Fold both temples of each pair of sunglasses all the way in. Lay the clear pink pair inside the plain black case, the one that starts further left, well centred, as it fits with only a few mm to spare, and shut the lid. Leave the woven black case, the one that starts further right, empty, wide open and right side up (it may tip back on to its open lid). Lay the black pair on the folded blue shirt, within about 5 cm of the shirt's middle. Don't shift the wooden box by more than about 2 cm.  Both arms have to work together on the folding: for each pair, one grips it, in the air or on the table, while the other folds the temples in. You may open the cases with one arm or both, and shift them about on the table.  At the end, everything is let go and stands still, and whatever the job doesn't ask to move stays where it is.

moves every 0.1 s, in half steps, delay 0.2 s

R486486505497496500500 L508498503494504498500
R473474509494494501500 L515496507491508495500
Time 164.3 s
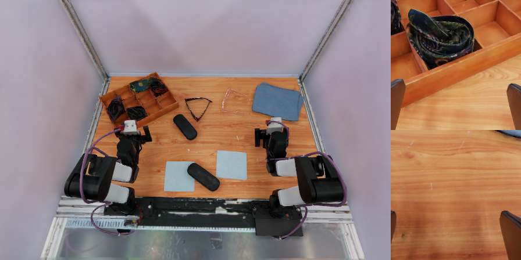C560 R586730376517537592597477491089 L430714379491507599600502508088

R456450517493490502500 L526488512485514491500
R440426532495486504500 L538480522481520488500
R437420532492486504500 L546484526475522486500
R432438526486488505500 L550496521470524487500
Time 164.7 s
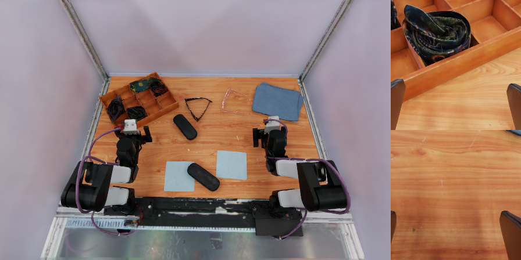C560 R582727376513540591597477496089 L431713379494510599600501506088

R430456519482490504500 L550508514465526486500
R429464516480490502500 L549510512464526485500
R428470520483494502500 L550500511467526484500
R426478523483494502500 L550492514469526484500
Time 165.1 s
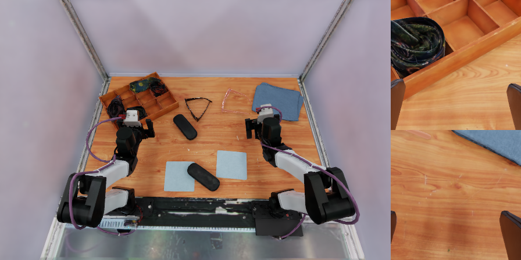C560 R570716382503543590598479507089 L437711383505521598600495496088

R421484527486496502500 L547488514471524482500
R447488519489500501500 L534492509478518486500
R447480522493500502494 L535494507477518487500
R445476525495500504494 L537494508475520486500
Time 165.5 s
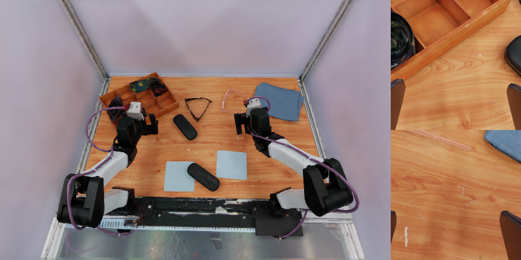C560 R557714385496550587597481516089 L443709385517533593598488486088

R423470534495496504495 L542484515474522485500
R439472529 L535480514483518486500
R441474527496498502500 L535482510483518486495
R442474526496500502500 L538486507478520486495
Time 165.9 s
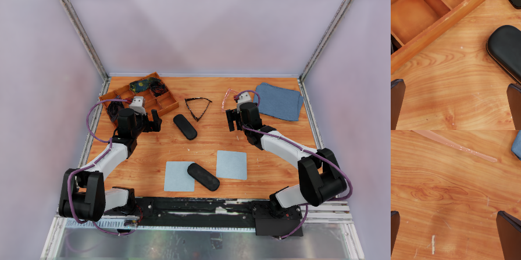C560 R547712388492554584596483521083 L448709387526543587596482480088

R421470533493496502500 L543482513477522484500
R438474525 L533478513483516486500
R440476525495498504495 L534480509483518486500
R439478523493498502495 L536482505478518486500
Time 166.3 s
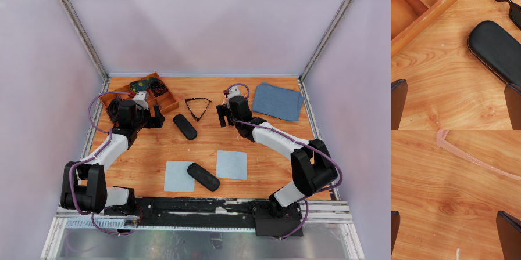C560 R537710392488556582595484525083 L452708389535549580593475475084

R420474531493496502500 L541478512477522484500
R434476522496496502500 L533478510483518486500
R437478519495496504500 L534480506481518485500
R438478520493496502500 L536482503478520486500
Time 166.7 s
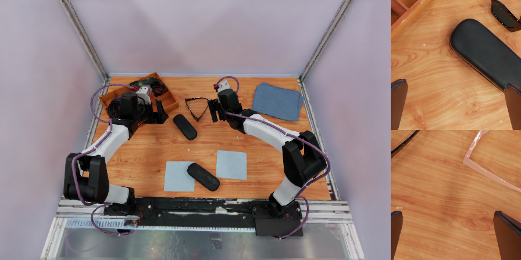C560 R527708396484559579595486529078 L457706391543555572590468471084

R418472530492494504500 L543476510475522483500
R433478521495494504500 L534478509483518486500
R431482514492492504495 L528482499484514488500
R431484514490492503495 L523486493486512489500
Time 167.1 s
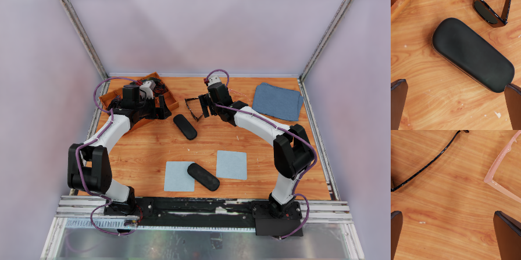C560 R517705401481561577594488532078 L461705393551559563586461467084

R412476525489490504500 L526482500487514490500
R429480516492492504500 L522480504493510489500
R437486506490490503500 L517482501495508491500
R446490504489492501500 L512484497498506493500
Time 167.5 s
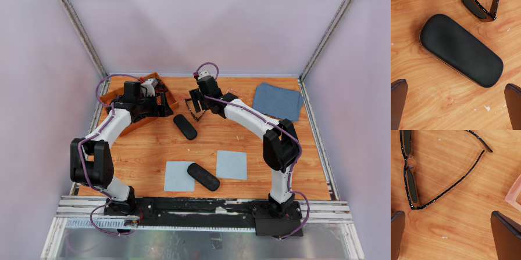C560 R506703405477563575592490537073 L463705393555562557584456467084

R440482512490492503500 L511484499498506493500
R441484510492492504500 L512482501499506494500
R452490500493494502500 L510482503502504494500
R465494496494496501500 L509484505502504494500
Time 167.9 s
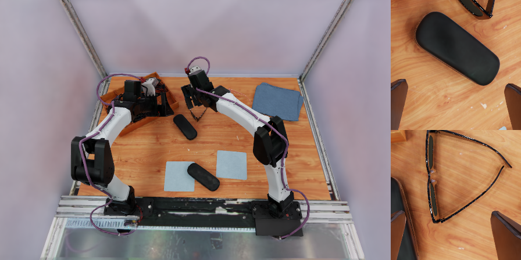C560 R498701408474565571591492541073 L464705393556562554583455467084

R471492498494496501500 L504490501
R473490499 L503494502
R472488501 L502496501
R473490499498498503500
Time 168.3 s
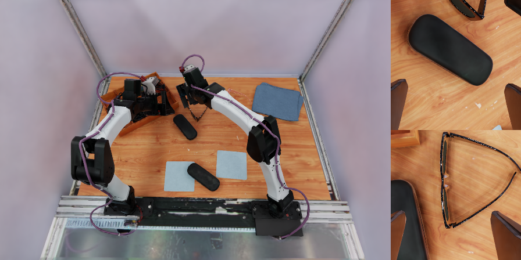C560 R493701409472567569590493543073 L465703393559561554581453465084

R471490498
R470490499498496503500
R476490499
R481490498
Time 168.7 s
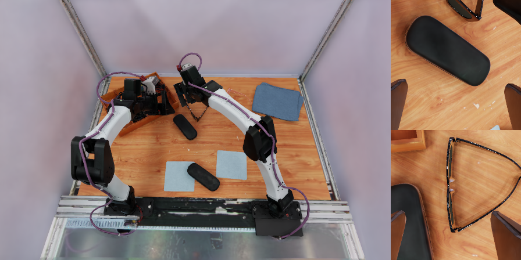C560 R490701410472568568589493544073 L465702393559560553580452464084

R488492496
R488490496
R487490497
R487490497
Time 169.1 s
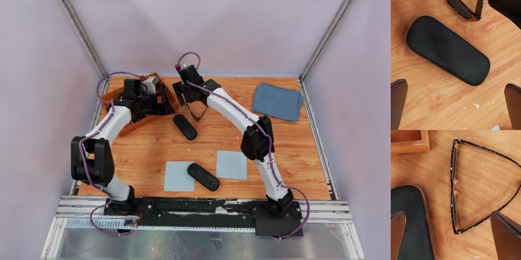C560 R490701410471568567589494545073 L465702393559560553580452464084

R488490499
R492494497
hold
hold
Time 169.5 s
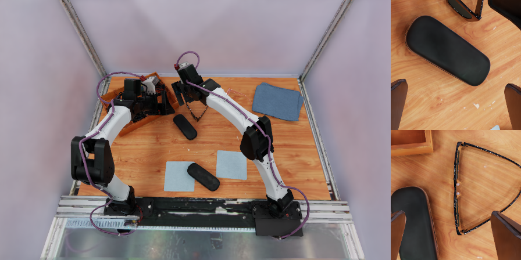C560 R488700410470568567589494545073 L465702393559560553580452464084

hold
hold
R501518506498500496490
R500538510499502492490
R499566514498502486475
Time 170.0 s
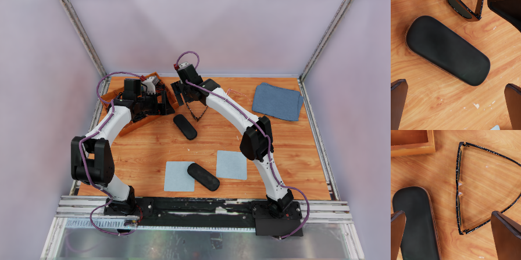C560 R488700409470568567589495545072 L465702393559560553580452464084

R501586518498502480482
R500588523502504478487
R501588528504504478482
R501576531509502479483
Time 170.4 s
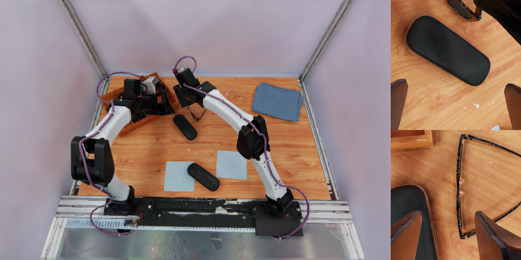C560 R487710410474572564589492545047 L465702393559560553580452464084

R500560536511502483488
R503528532513502487500
R504520531513502493500
R505516526512502494500
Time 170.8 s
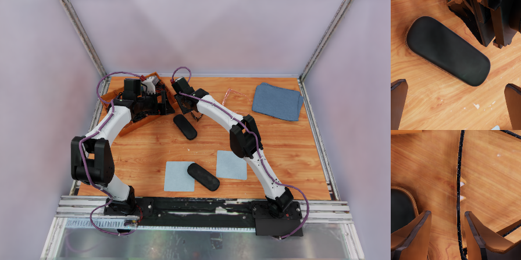C560 R487726412482577561588485545030 L465702393559560554580452464084

R506518525514502495500
R511530521511502493500
R513536515506502492500
R516536512505502491500
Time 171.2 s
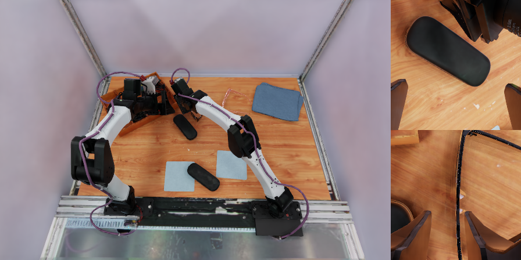C560 R487727414482575564588483545030 L465702393559560554580452464084

R517532514505502494500
R519532512505502494500
R521532512505502494500
R520526513505502494500
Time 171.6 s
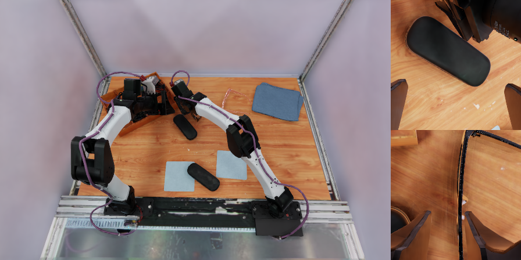C560 R487731414482575564588482545030 L465702393559560554580452464084

R519518515505502494500
R517514514506502495500
R517514514505502494500
R519514512505502494500
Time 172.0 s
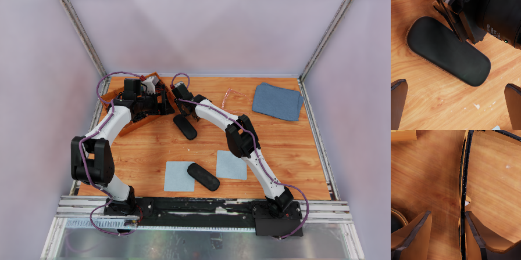C560 R487734414482575564587482545030 L465702393559560554581453465084

R519510512505502494500
R519510512505502494500
R520510510505502494500
R517508508502502494500
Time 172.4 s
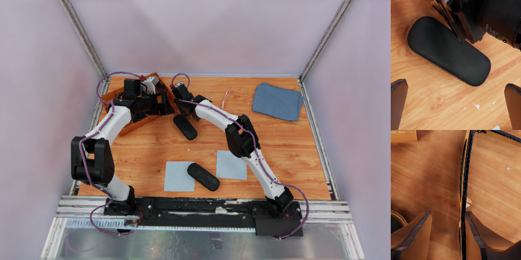C560 R487734414482574565587482545030 L465702393559560554581453465084

R512502507
R508494509
R507494508
R505494506
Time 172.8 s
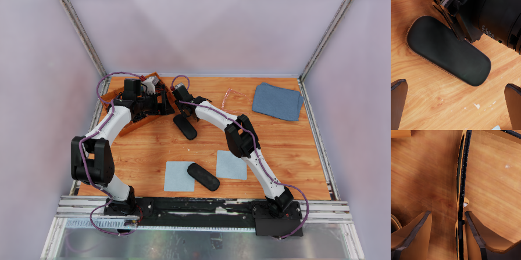C560 R488736414484574565587479545030 L465702393559560554581453465084

R502496504
R499496502
R496496499
R496496499
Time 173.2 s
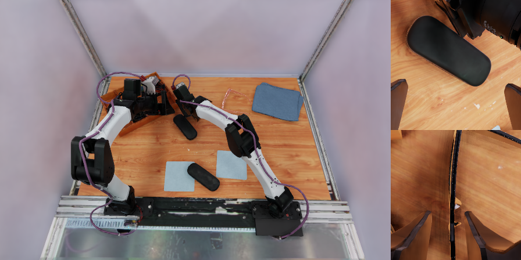C560 R489736415485574565587478544030 L465702393559560554581453465084

R496496499
R496496499
R496496499
R497496500
R497496500
R497496500
R496498499
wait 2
R500504497
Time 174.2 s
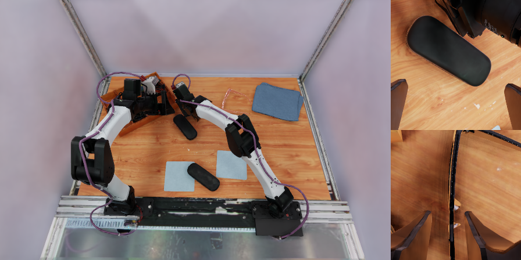C560 R489735416485574566587478544030 L465702393559560554581453465084

R500504497
R501504498
R500504497500500500486
R501504498500500500486
R500504497498500499490
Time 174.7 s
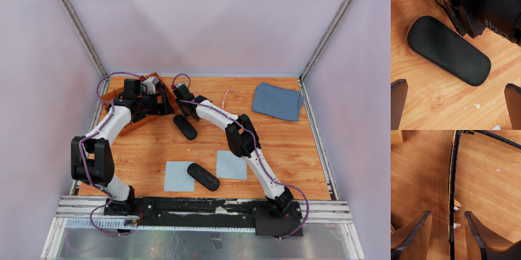C560 R489735416485573566587479544026 L465702393559560554581453465084

R501504498
R501504498
R501504498
R501504498500500500484
R501502498500500500484
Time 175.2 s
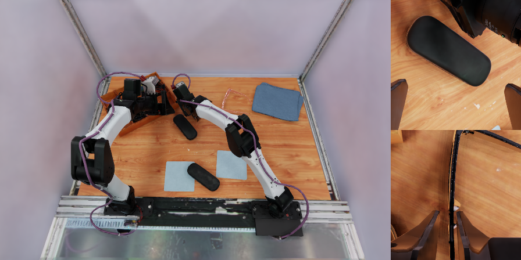C560 R489735416485574566587479544016 L465702393559560554581453465084

R501502498500500500492
hold
hold
hold
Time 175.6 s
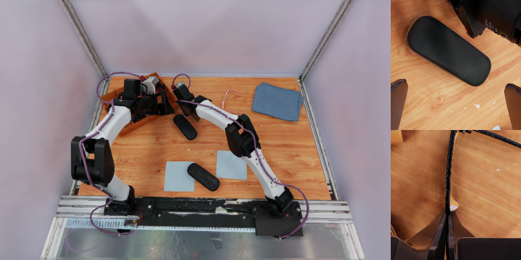C560 R489735416485574566587478544003 L465702393559560554581453465084

R501488498
R501474498
R504444498499502502497
R505414496499502504497
R503410500
R508398493499502517497 L504504501498494503500
R518390486496504528497 L507508501496488505500
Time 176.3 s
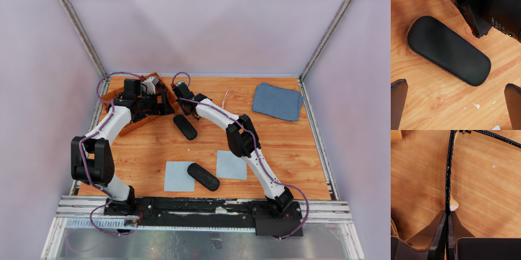C560 R489732415485574565587478544003 L465702393559560554581453465084

R519392485495504529497 L507510501498488506500
R528370487496508540497 L514516501495478509500
R528360487499510547497 L524520501493470512500
R523384480497508543497 L526514502496472512500
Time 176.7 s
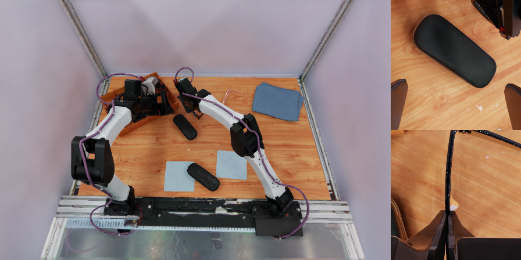C560 R491725414482576562589486544003 L464704393554563555584454470084

R519384482498508549497 L525516504495464514500
R518384484497508556497 L519520508494454518500
R523400477495508562497 L521526509491448521500
R527402478497508566497 L524534508490444523500
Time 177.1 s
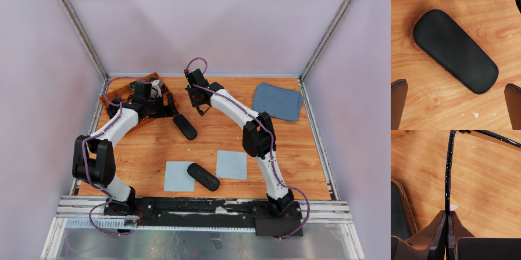C560 R497713411473575560592502539003 L468708392543569559589459483084

R525406481499510570497 L518536509487440523500
R516406482500508571497 L515528514490436523500
R512408484502508572497 L515516517493436522500
R511408483502506572497 L515514514494436524500
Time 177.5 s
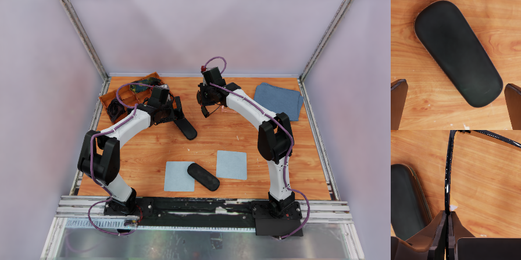C560 R505708407461572558592527530003 L473716391522577560595468505084

R514408483503506571497 L514518508493436525500
R515404481503506571497 L510524503489436527500
R518402481503506571497 L508526499489438527500
R518402481503506571497 L505526494489440527500
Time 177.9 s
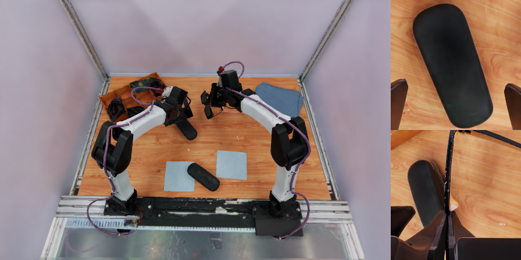C560 R511704403447562558583552520003 L479720394499581559593478531084

R519402479506504571497 L497536490492450527500
R520404478504504569497 L491546488494460524500
R520404475504504569497 L487548487498474519500
R522402474506504568497 L486546492499484514500
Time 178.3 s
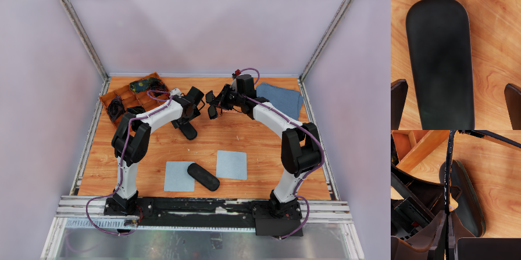C560 R516700400437549560567574510003 L483727395478583551584489554084

R524402473506504568497 L490524497504490511500
R528402471506504568497 L494514498504494508500
R529404472507504566497 L492506497503496510500
R528406471509502563497 L494504495503498510500
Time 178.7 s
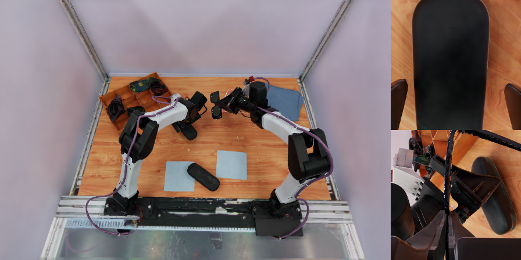C560 R522696397430534563544590500003 L482734394472583547579493561084

R518412476512500550497 L492504494501498511500
R516416477512498543497 L492502494501500511500
R513420477515498537497 L492502494501500511500
R516426477513498533497 L493502492500500510500
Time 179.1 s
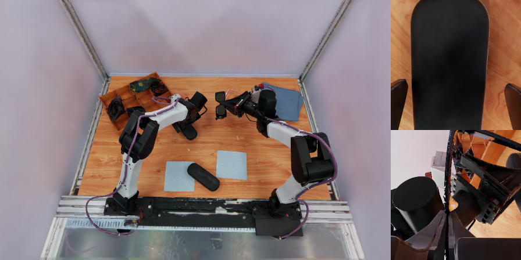C560 R527691395428517567518598494003 L482734394471583548578492562084

R516434477512498530497 L493500492499500507500
R513440480512498524497 L495500494
R514442478512498524497 L495498496
R514444478512498524497 L497500498
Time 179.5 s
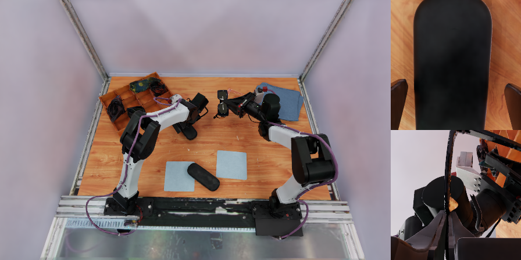C560 R529687394428509569506600493003 L482735394468582548579494561084

R514448478512498520497
R509450482513498515497
R505454484514496508497
R502458484514496505497
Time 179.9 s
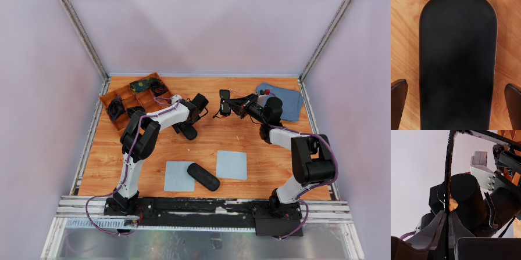C560 R531685393428504570497600491003 L481735393467581548579496561084

R502462484513496503497
R502464484513496503497
R502466484513496503497
R503470487512496501497
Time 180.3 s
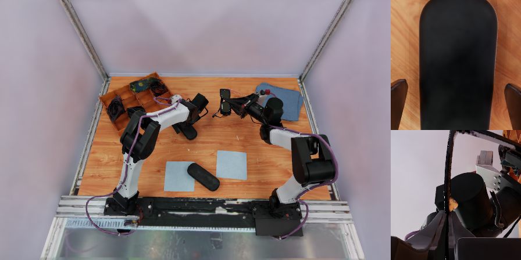C560 R531684392428502570495600492003 L481735393467581548579496561084

R502482491509498502497
R500494497
hold
R499506502
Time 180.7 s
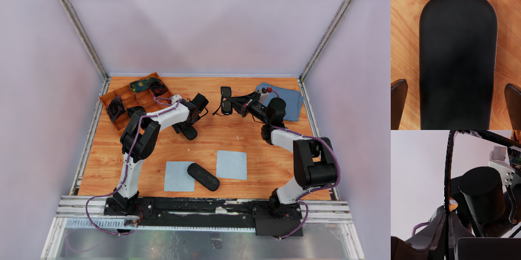C560 R531679391427497569494600498003 L481735393467581548579496561084

R499506502
R499508502
R500506503
R499506502
R500506503
R500506503
R500506503
R499504502 L500494500
R500504503 L500490500
R499504502 L502490501
R499504502 L502490501
R499504502 L502490501
R499504502 L502490501
R499504502 L502490501
L502490501
L503490502
